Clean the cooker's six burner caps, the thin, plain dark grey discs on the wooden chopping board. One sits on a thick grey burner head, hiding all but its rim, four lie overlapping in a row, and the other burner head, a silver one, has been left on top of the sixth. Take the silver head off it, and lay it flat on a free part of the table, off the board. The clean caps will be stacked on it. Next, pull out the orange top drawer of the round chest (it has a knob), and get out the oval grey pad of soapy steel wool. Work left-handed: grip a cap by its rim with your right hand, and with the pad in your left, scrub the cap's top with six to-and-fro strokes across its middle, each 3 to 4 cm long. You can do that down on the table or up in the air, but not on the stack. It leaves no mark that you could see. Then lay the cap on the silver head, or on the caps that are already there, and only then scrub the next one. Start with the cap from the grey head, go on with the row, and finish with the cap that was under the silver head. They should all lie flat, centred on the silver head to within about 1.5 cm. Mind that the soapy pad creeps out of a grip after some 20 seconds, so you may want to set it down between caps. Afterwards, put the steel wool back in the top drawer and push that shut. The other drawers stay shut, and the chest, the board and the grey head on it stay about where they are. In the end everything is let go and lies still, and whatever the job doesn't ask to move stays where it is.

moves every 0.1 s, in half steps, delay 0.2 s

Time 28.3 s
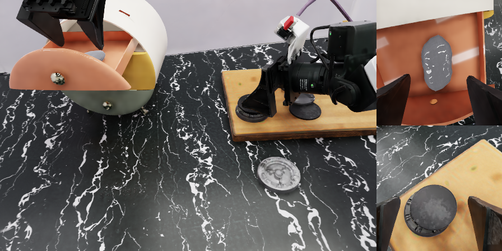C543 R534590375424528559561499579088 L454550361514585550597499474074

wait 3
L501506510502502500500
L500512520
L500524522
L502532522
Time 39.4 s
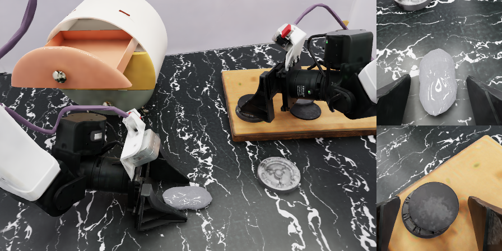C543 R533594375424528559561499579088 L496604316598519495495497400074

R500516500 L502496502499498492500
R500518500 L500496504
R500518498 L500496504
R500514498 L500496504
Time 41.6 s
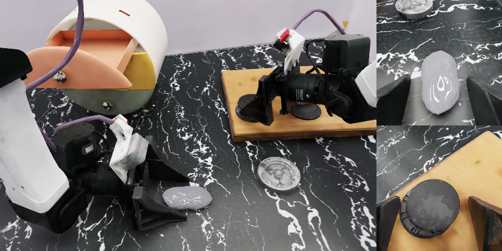C543 R533596375424528559561499579088 L495604316599508493494499400074

L502506498
L500506498
L500506498
L500506498
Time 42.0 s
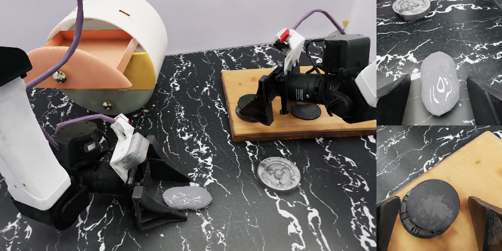C543 R533596375424528559561499579088 L495604316599508491491499400074

L498506498
L498498498
L496490498
L498490498
L498490498
L498492500
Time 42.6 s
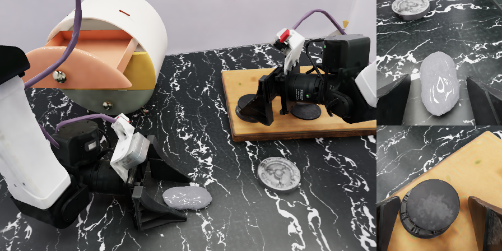C543 R533596375424528559561499579088 L495604316599509490490499400074

L498492500
L498492500
L498492500
L498492500
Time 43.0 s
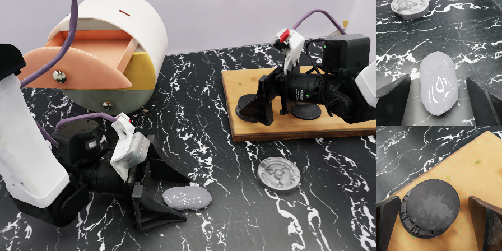C543 R533596375424528559561499579088 L495604316599509490490498401074

L498492502
L500492502
L500494504
L501494506
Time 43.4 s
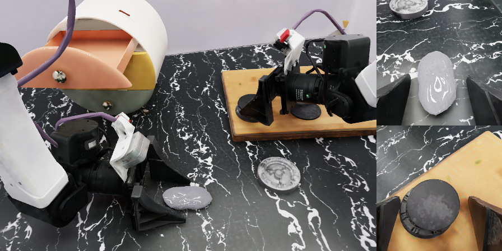C543 R533596375424528559561499579088 L495604315599510490490497401074

L501494506
L502494504
L502494504
L502494504
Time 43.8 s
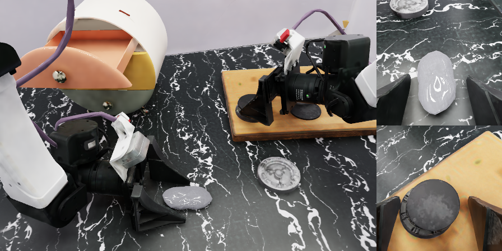C543 R533596375424528559561499579088 L495604315599510490491496401074

L502496502
L500496502
hold
hold
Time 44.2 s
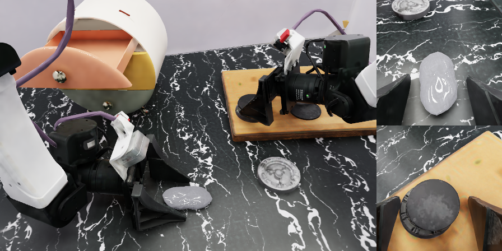C543 R533596375424528559561499579088 L495603316599509491491498400074

hold
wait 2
R500500500500500500476
R500500500500500500476
R500500500500500500473
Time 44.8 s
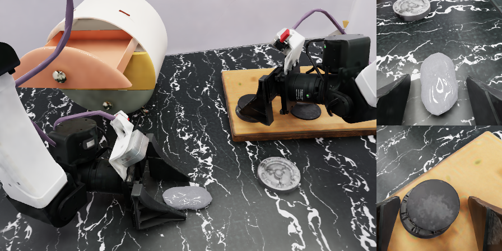C543 R533596375424528559561499579085 L495603316599509491491498400074

R500500502500500500486
R500500500500500500486
R500500502500500500486
hold
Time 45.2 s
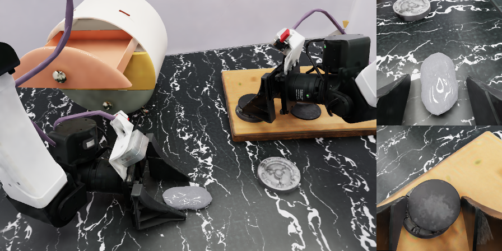C543 R533596375424528559561499579069 L495603316599509491491498400074

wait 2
L500504498498500500460
L500506498498500500460
R498476500 L500506498500500500461
R498452498 L500506500500500500487
R489430465500492500490 L500506498498500500488
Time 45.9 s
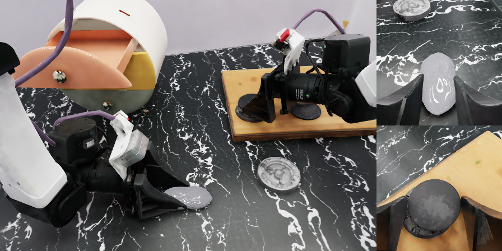C543 R533596375424528559561499579069 L495603316599509491491498400037

R477414436504484500490 L500506498498500500488
R463436389504472500490 L500506498500500500488
R451472347500462500490 L500506498
R447504323496456498490 L502480496
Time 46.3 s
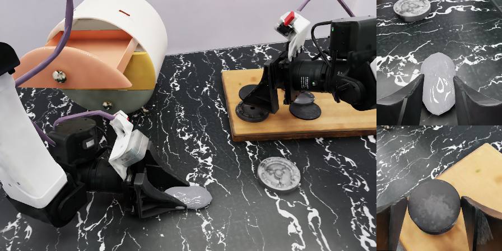C543 R532585371423527558560498580069 L495603316599509491491499400037

R445512319496454498490 L504454496
R445502323500452498490 L508410495
R446494327502452500490 L512374495
R442496335502456500490 L513360491494498501490
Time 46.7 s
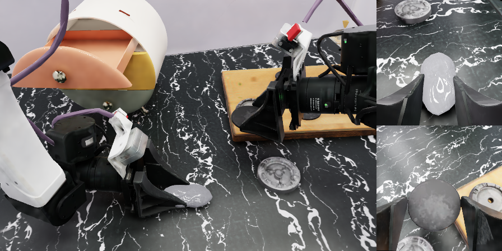C543 R524583345414528542544500590069 L495600316599509491491500400037

R441504342500458498490 L515366489488498505490
R437510394498472498490 L533400487483504511490
R436516450494488496490 L549426488483508513490
R460520497494502496490 L545490486481508514490
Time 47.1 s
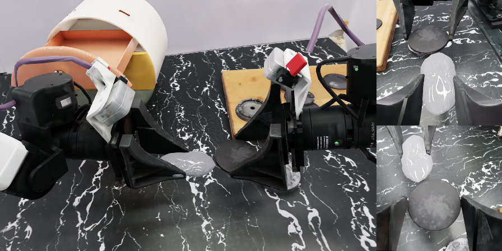C543 R513579318405525519519496598069 L497577316599506491491507401036

R478510518498508498490 L531540487483506513490
R490488527506508504490 L512568495487500511490
R490478525509506507490 L508576503493498507490
R490480523507504507490 L506552501
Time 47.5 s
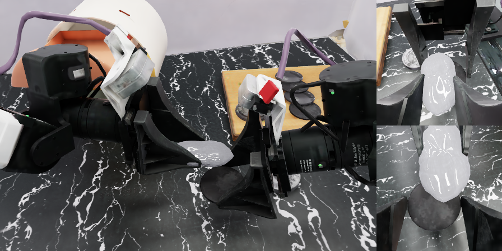C543 R508584312406531513514502599069 L503572314599509485485500401036

R490482521508504505490 L506526499
R492484519506504504490 L506504501508500499490
R495486514506502502490 L506500501508500499490
R497490508 L506502499
